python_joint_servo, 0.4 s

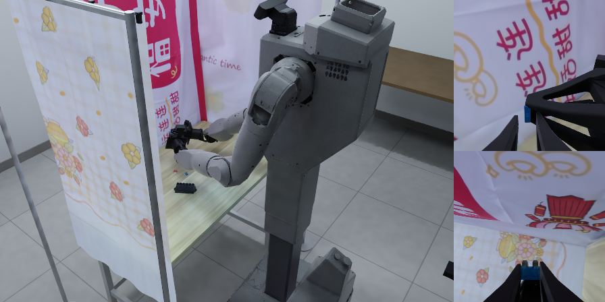R joints -32 0 -2 20 -50 -36 68, 729 -76 169, 62 73 27, 21 18 -96, 17. L joints 19 2 -28 -52 -6 -25 5, 718 -54 167, 83 -55 2, -53 -81 -27, 16. Torso joints -135. Base. Camera -555 1282 1311, 47 -68 -56, -82 -57 0
right.servo_j([-0.560, -0.007, -0.035, 0.345, -0.875, -0.622, 1.192])
right.gripper.move(0.017)
left.servo_j([0.328, 0.037, -0.488, -0.905, -0.097, -0.438, 0.080])
left.gripper.move(0.016)
torso.move(-0.135)
base.move(0.000, 0.000, 0.000)

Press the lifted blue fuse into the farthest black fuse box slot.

right.servo_j([-0.557, -0.006, -0.029, 0.341, -0.868, -0.620, 1.201])
right.gripper.move(0.003)
left.servo_j([0.326, 0.037, -0.488, -0.913, -0.097, -0.428, 0.080])
left.gripper.move(0.011)
